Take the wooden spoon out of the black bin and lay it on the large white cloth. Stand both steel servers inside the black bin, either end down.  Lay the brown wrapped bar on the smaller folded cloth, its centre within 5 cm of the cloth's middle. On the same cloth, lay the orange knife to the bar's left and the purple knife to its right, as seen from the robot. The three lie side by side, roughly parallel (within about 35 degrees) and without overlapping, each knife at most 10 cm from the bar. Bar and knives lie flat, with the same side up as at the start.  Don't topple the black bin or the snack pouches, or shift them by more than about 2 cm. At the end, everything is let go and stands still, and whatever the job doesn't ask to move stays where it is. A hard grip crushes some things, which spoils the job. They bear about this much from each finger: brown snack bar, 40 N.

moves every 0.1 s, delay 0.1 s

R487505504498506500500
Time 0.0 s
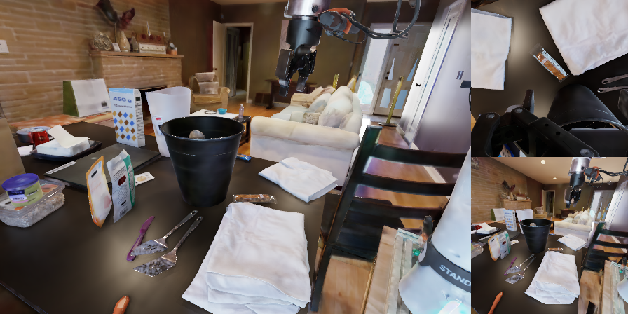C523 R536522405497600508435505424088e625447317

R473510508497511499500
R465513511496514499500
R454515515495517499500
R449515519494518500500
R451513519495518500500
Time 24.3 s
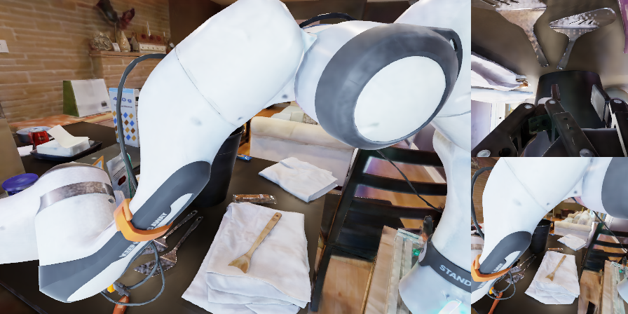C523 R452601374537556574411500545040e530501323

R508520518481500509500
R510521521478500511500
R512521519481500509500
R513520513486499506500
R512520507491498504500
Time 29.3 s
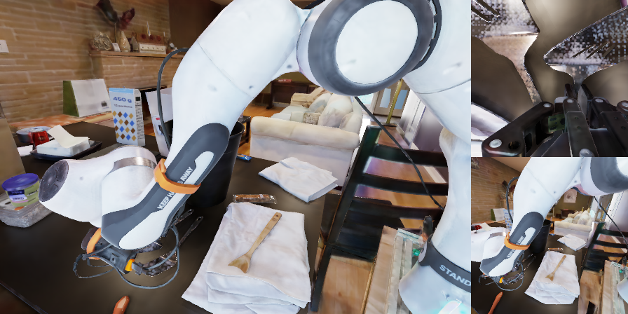C523 R453611380527578556411498545011e534492334

R511469495501500497490
R513480498501500496490
R513484500501500496490
R510484499501500497490
R505486499
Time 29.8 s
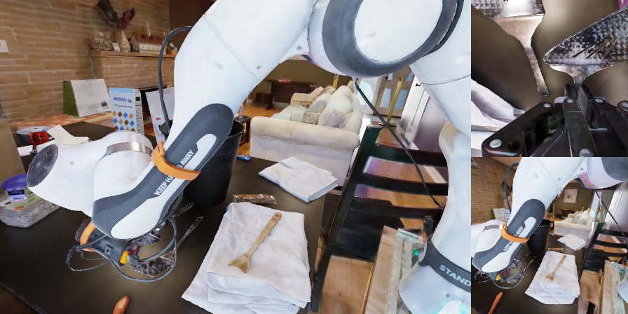C523 R455606379529577556411499546011e536488333

R502490500
R500495501
hold
R499503502
R499503501
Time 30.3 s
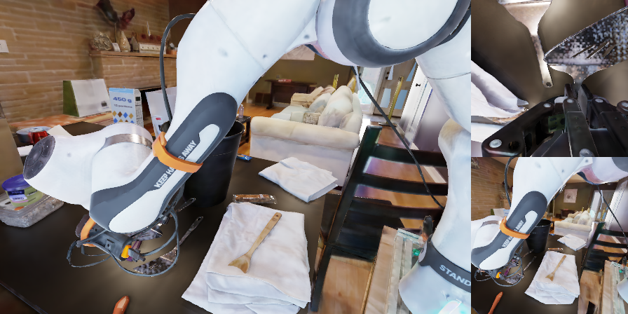C523 R456602379529577557411500546011e537485332

R498503500
R497503500
R497503500
R497503500
R497503500
R497503500
R497502500
R498482492501500500490
R499462484502501500490
R501442477503503499490
R505427473504504498490
R508420473504505498490
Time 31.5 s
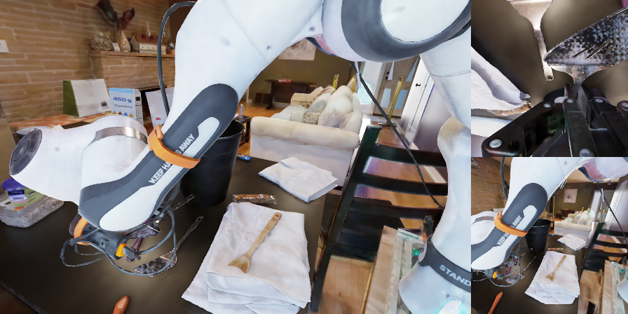C523 R455593374530575558412500547011e539482330

R510420475504505498490
R511422480504505498490
R512424485504504498490
R512425495505503498490
R512425504505502498490
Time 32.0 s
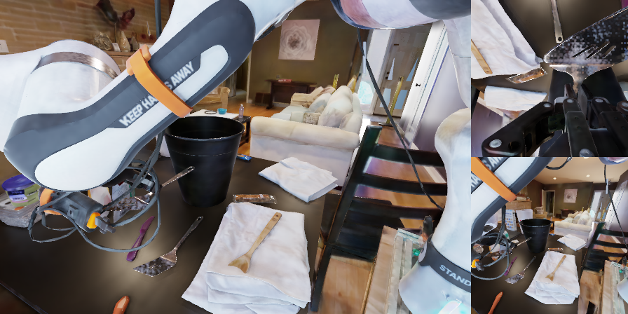C523 R458565366534571561414498551011e546473326

R511432523501498500490
R510437540498495502490
R511451551494493503490
R513464556490492504490
R513476553489492505490
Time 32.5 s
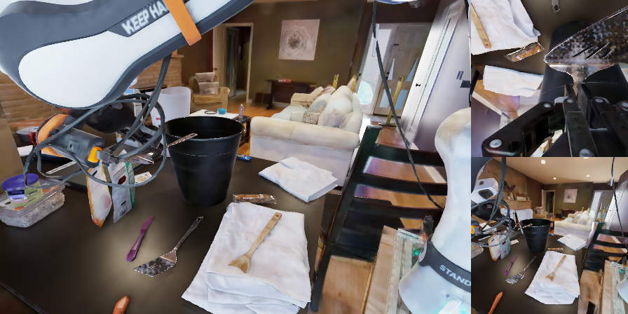C523 R459545377531575559412499547011e553466329

R515485549485492506490
R516490545481491506490
R514492533484493505490
R515493533482493506490
R514495532480493507490
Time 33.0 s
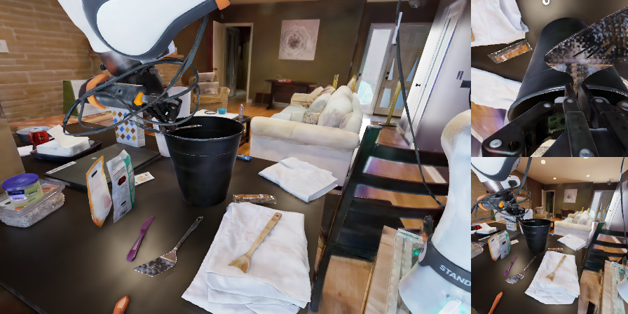C523 R462541394522587545408502540011e562459338

R514499533476493508490
R516500537475494508490
R517505539475494509490
R517509538475494509490
R516516535476494510490
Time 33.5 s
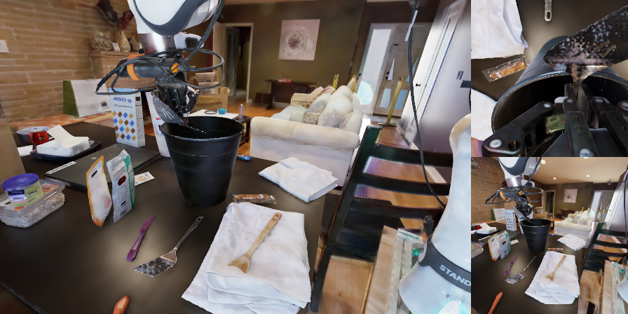C523 R467543408511598516405505532011e566458346

R515522533476494510490
R508519523484496507490
R505526520483496506490
R502530516482495507490
R500534514478494508490
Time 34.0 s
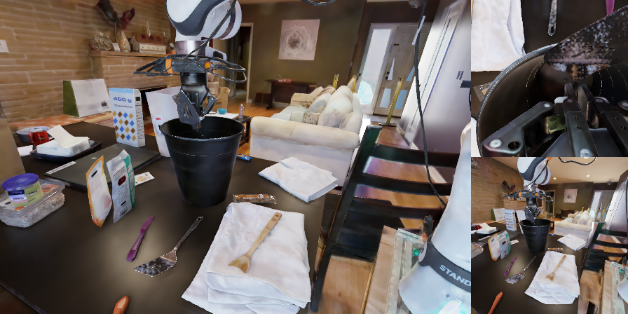C523 R472551417501599490403503525011e567461355

R501537516476493507490
R500541513475493506490
R497544509474492506490
R494533505481494504490
R493533502484495503490
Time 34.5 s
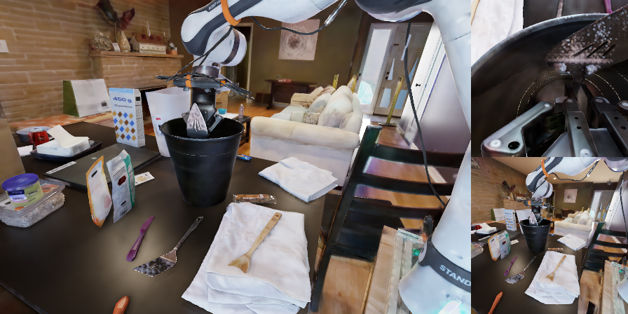C523 R474567421494592461401501517011e563469366

R493532499487496502490
R493521497490497502490
R495519498492498501490
R497517498493498501490
R498517498494499501490
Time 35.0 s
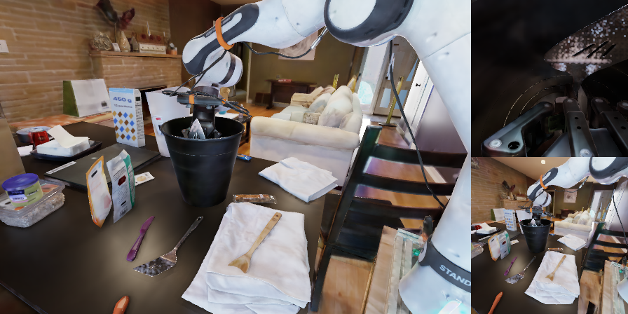C523 R473578420494587452401500513011e559478373

R499517498495499500490
R499513499496500500490
R498511499
R498509500
R498509501
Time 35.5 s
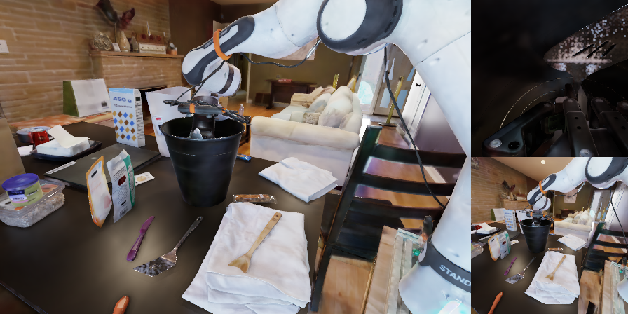C523 R473584418495586449401501511011e558481375

R497509501
R497507502
R497508502
R497508503
R497508503
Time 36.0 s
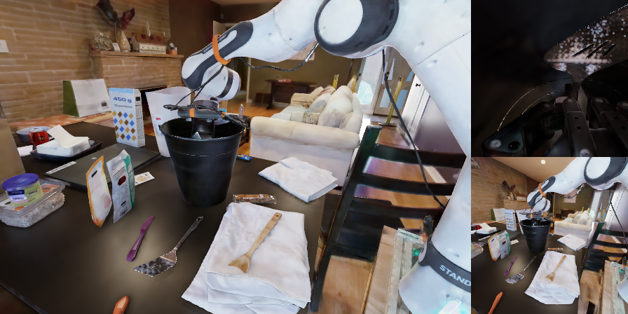C523 R473587418495586448401501511011e557483376

R498506503
R498503503
R498501503
R497500503
R497499503
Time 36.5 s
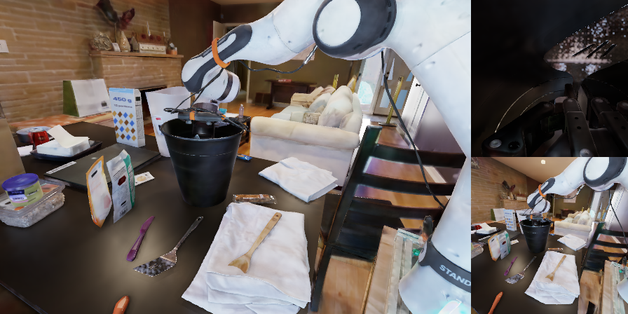C523 R473589418495586448401501511011e557483376

R498500502
R499500502
hold
hold
hold
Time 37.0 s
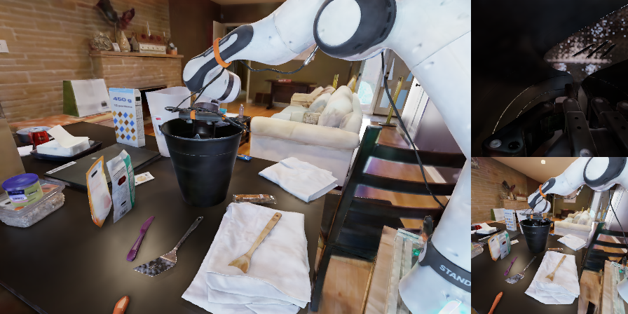C523 R473588419493585448401500512011e557484377

hold
hold
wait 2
R500500500500500500515
R500500500500500500515
R500500500500500500515
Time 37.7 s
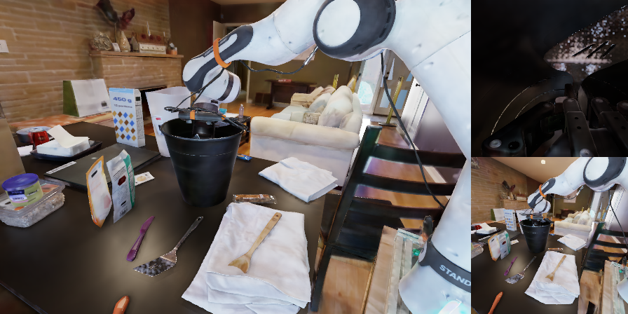C523 R472588419493585448401500512020e557484377

R500500500500500500506
hold
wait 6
R501480505501499499500
R501459511503499499500
R502439512507498498500
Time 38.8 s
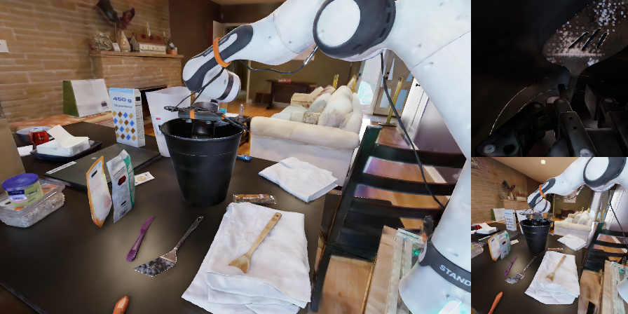C523 R471586420493585448401499512026e558482376

R505425512510496496500
R508420505514495495500
R507420498516494494500
R506425486517494493500
R506429477518493493500
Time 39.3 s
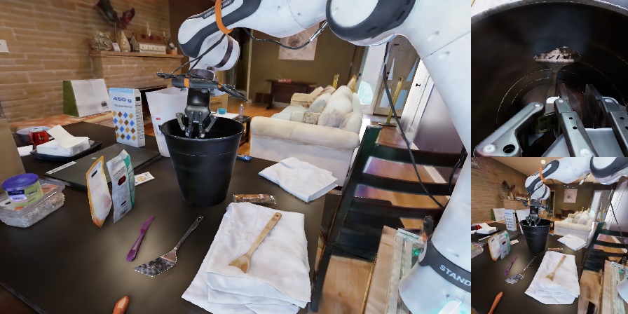C523 R468559422495592461400498508026e560475371

R504440463515495495500
R505449452511496496500
R508469447506497497500
R510485448503498498500
R511496453
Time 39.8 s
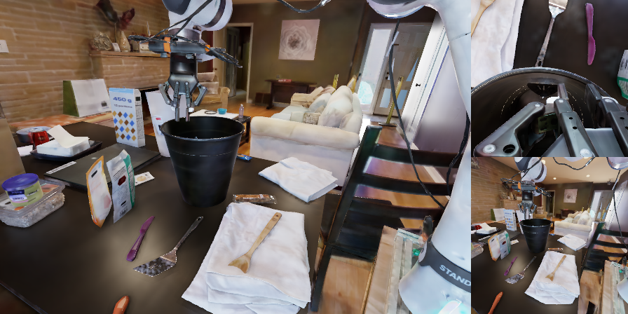C523 R463541408498596472400499504026e563465360

R509508456501500499508
R506514456501500500508
R505517456501500500505
R503521456
R503523456
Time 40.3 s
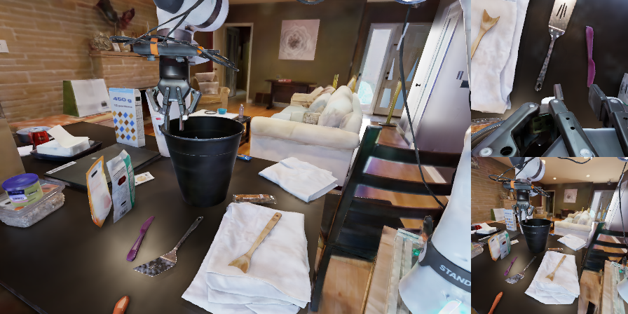C523 R461545391499596471400500503034e565461353

R502524458
R502526459501500500506
R502527461501500500506
R501527463
R501528463
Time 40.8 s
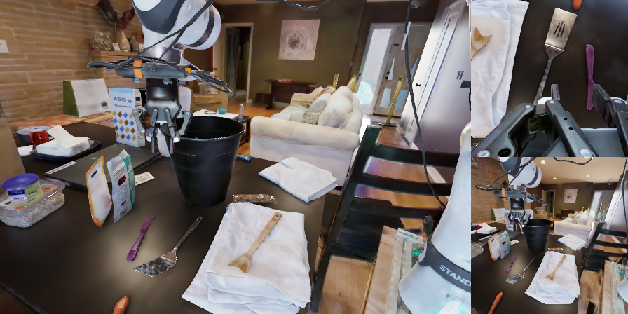C523 R457556377500596472400501503040e565460349

R500529463501500500500
R499530464
R497531464502500500500
R495532464
R495532465502499500500
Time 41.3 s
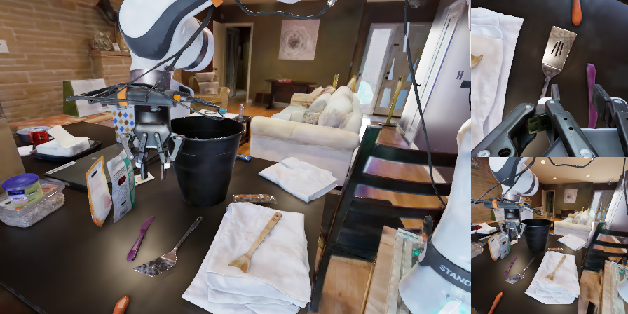C523 R455567363500596473400501503040e562461346

R495531464
R495531463
R495529464502499500500
R494529464503499500500
R494528463503499500500
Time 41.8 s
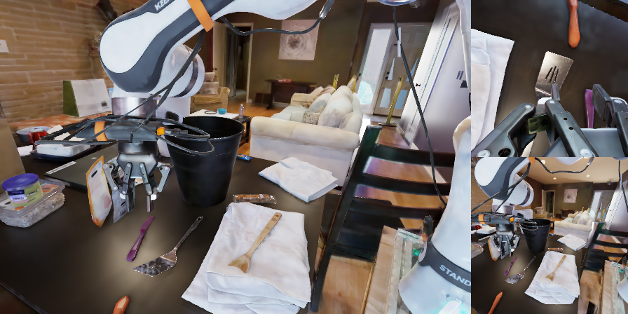C523 R451577349501596473400501503040e558463344

R494527465504498500500
R495528465504498501500
R495529467504498501500
R496528470504498501500
R499522480504498500500
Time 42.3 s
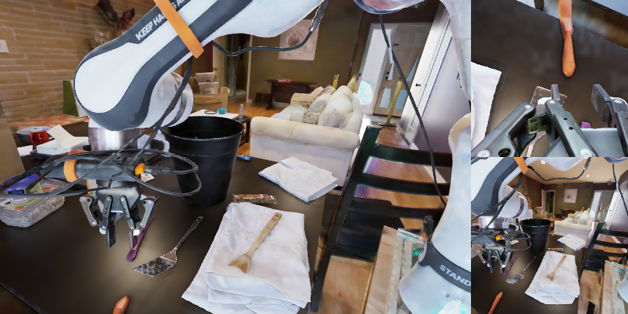C523 R447587334500596474400501502040e553467340

R499519484504497500500
R499516488504497501500
R498515489504498501500
R499514490504498501500
R499512492504498500500
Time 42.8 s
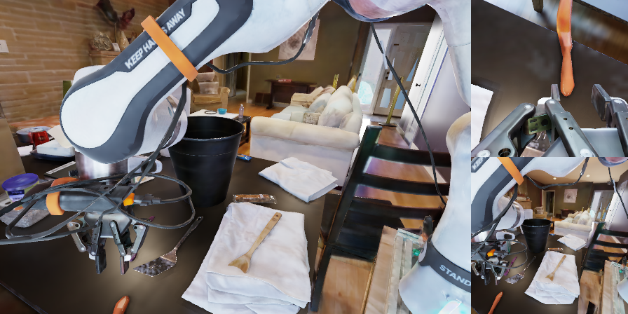C523 R446593327500597475400500502040e550469338

R500510494504498500500
R499509495504498501500
R498508496504498501500
R498508496503497501500
R499507496503497500500
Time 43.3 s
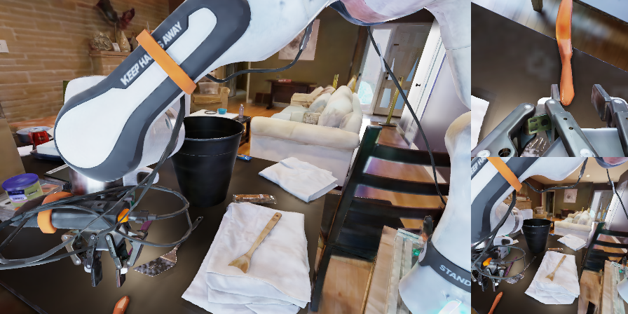C523 R445596324500597476400500501040e548471337

R499505499503498500500
R499503501503498501500
R498502502503498501500
R499501502503498501500
R500502502503498500500
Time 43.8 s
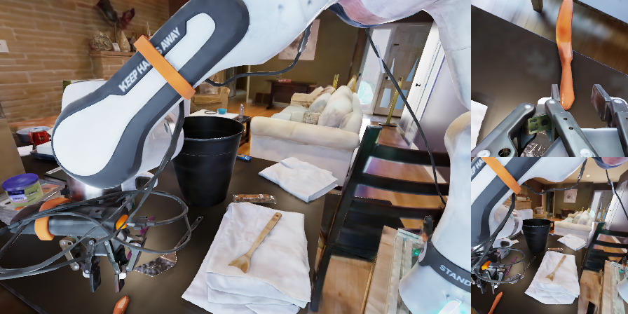C523 R445597323500597477400500501040e548471337

hold
hold
hold
hold
hold
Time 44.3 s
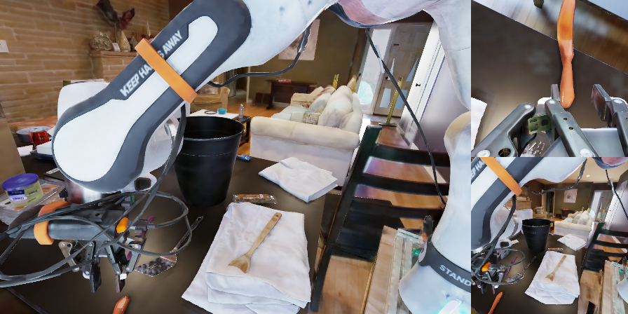C523 R445598323501598479400500499040e547472336

hold
R499514497
R499528492500499500500
R500533491
R500538490
R499535491500499500500
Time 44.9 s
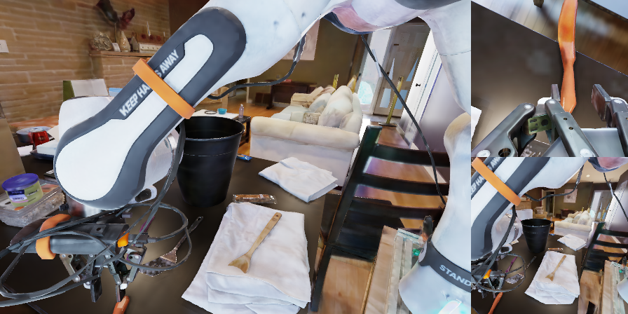C523 R446606321501598479400500499040e545475336

R498529493
R498524495
R498517496
R498513498
R498511498
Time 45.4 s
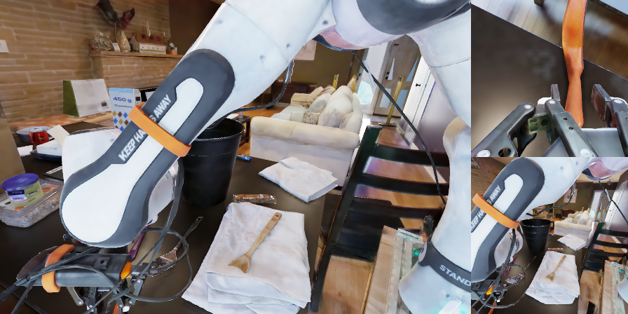C523 R446615320501598479400500498040e541480336

R498509499
R499509499
R499507499
R499508499
R499508499
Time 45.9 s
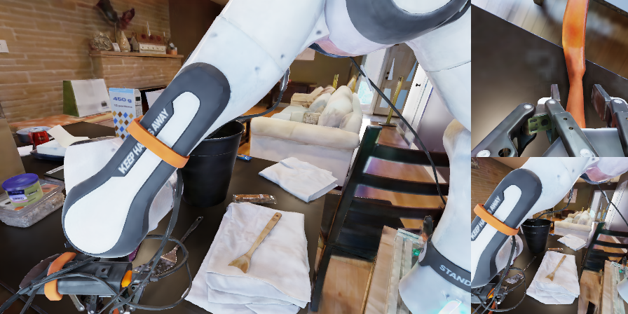C523 R445619320501598479400500498040e539482336

R499506499
R499504499
R499501498
hold
hold
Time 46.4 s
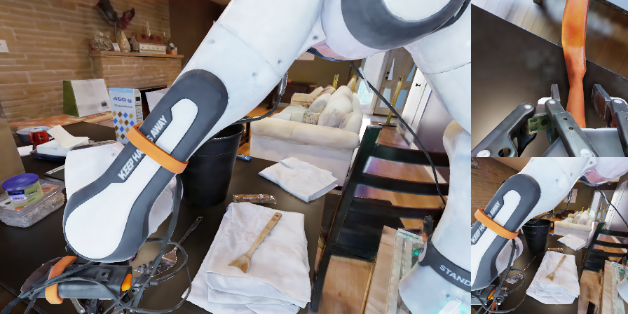C523 R445620320501598479400500498040e539483336

hold
hold
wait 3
R501500501500499500460
R501500501500499500460
R502501501500499500463
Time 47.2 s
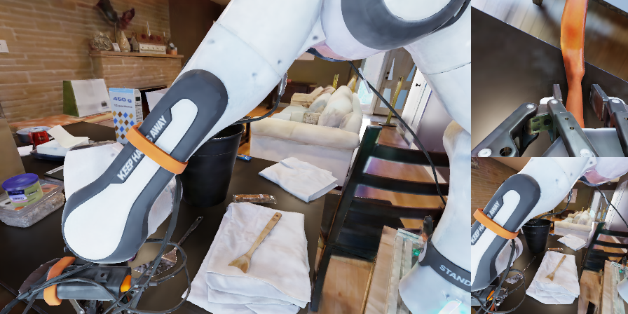C523 R444620319500598479400500498027e538483336

R503501501500499500473
R503502501500499500477
R503501501500499500477
R503501501500500500477
R503501501
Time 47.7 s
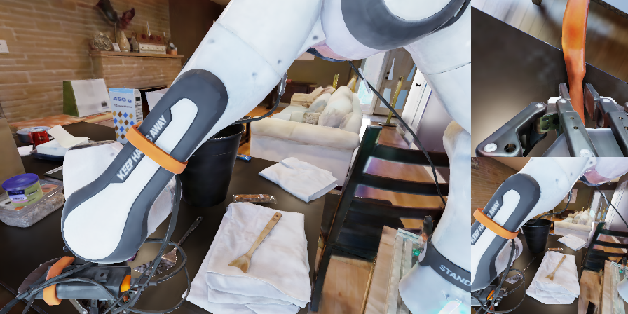C523 R444620319500598479400500497023e539482336

R503501501
R503501501
R503501501
R503484502
R504466503
R504449504
R503433503
R504440501
R506455500
R507473499
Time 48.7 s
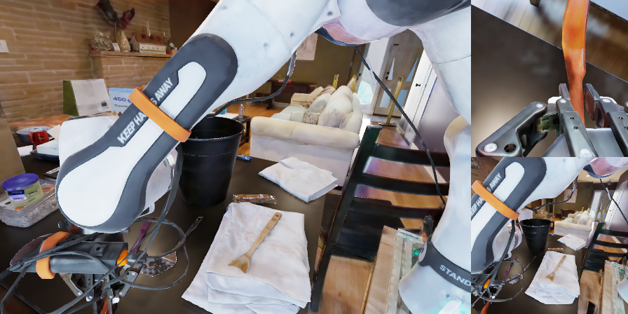C523 R443606321499598479400498497023e543477336

R507485498
R506489498
R504488498
R502487498
R501488499
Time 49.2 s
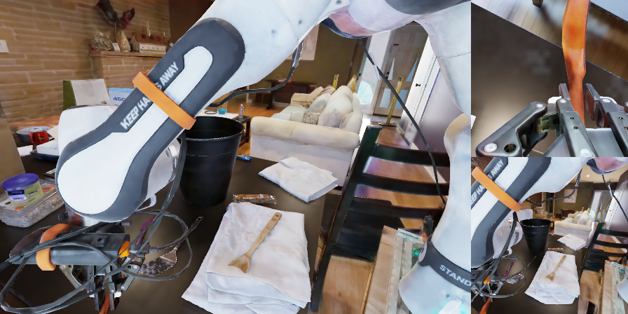C523 R445604320500598479400499497023e545475336

R501492499
R501497500
hold
R500503500
R499503500
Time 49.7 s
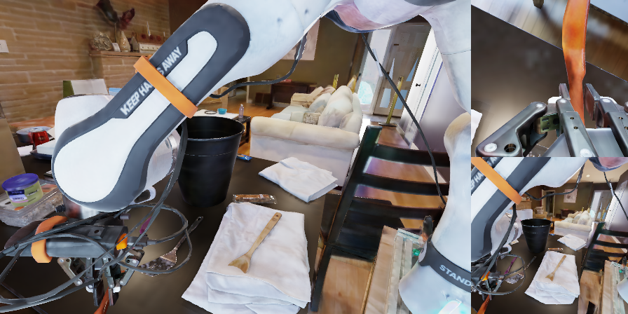C523 R446602320500598479400500498023e546473336

R498502500
R498502500
R498502500
R498502500
R498502500
R498502500
R507498511501498501490
R517494522501497501490
R524491530502495502490
R531489535502494503490
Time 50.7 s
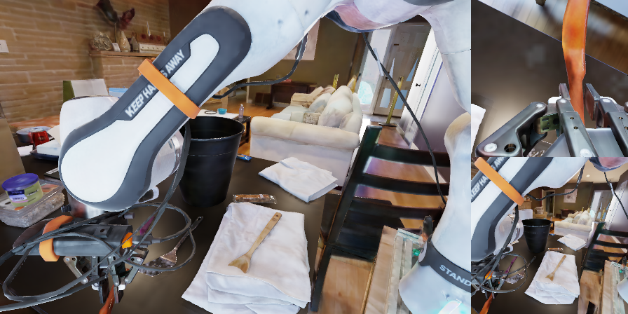C523 R448603324501598480400501497023e548472337

R535488537502493503490
R537489535503493503490
R538490535503493504490
R538491535503493504490
R538492535503493504490
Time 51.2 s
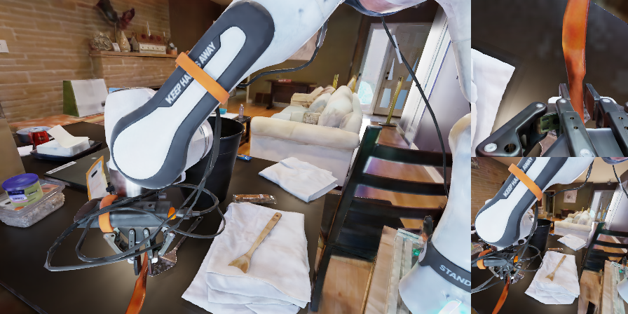C523 R459601338501599483400499492023e554466341

R538492536503493504490
R537492537504493505490
R536492536504493505490
R537492537504494505490
R537491538504494505490
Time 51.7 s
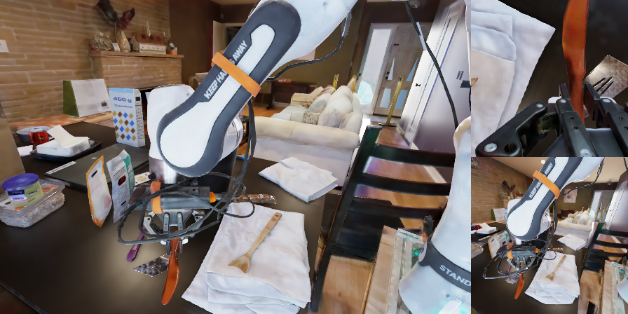C523 R471601351499599486401497486023e562460343

R536491538504494505490
R536490538504494505490
R535489538504494505490
R534489537504495505490
R534489537504495506490
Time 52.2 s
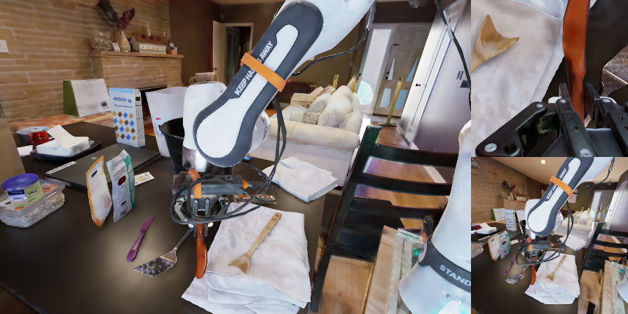C523 R484600365496599490402494481023e570456345

R534489538504495506490
R534489537504495506490
R534489537503496506490
R533490537503496506490
R531490536502496506490
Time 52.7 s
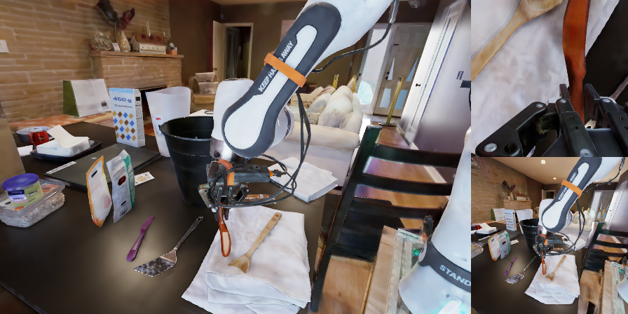C523 R496599379492599494403491477023e577453346

R531491537502496505490
R530492538502496505490
R529493538502496505490
R528495539502496505490
R528497540502496504490
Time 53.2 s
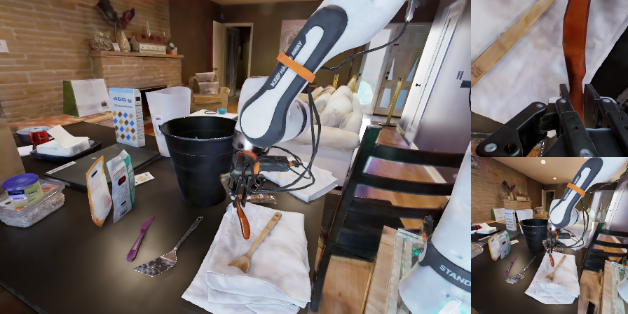C523 R507598393489599495404488473023e582451348

R527498539502496504490
R526499540501496503490
R525500541501495502490
R523502541500495502490
R522504542499494501490
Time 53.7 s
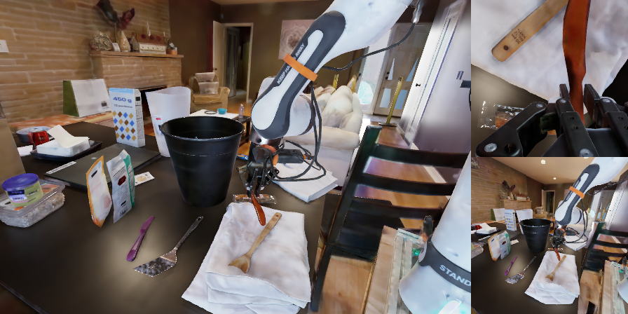C523 R519599407488599497406488469023e584452352

R520505544498494500490
R518506544498494499490
R518507546497493498490
R518507547497492498490
R518507548497492497490
